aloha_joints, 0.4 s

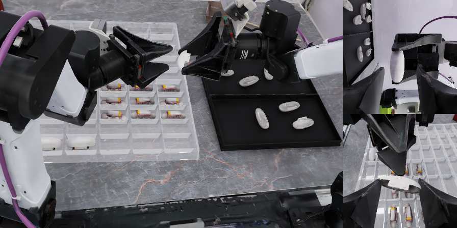R joints 25 99 49 41 -63 -6, 308 5 179, 2 100 -6, 100 -2 -3, 56. L joints -21 95 26 67 34 -90, 312 53 178, 58 -82 -1, 2 0 100, 47. Camera -266 190 713, 61 -20 -77, -12 -98 16
[-0.363, 1.651, 0.455, 1.177, 0.593, -1.569, 0.54, 0.434, 1.725, 0.850, 0.722, -1.105, -0.109, 0.64]

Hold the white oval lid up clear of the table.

[-0.363, 1.653, 0.455, 1.178, 0.593, -1.569, 0.55, 0.443, 1.752, 0.808, 0.914, -1.109, -0.008, 0.52]
